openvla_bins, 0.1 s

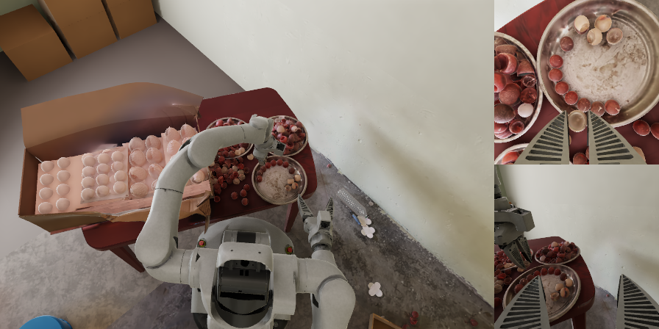R 276 138 1228, 8 -63 77, 100 9 -2, 119. L 80 -19 1445, 7 38 92, -32 88 -34, 30. Camera 1328, 2 -50 -87

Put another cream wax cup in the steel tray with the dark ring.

128 128 128 128 128 128 253 128 128 128 128 128 128 55
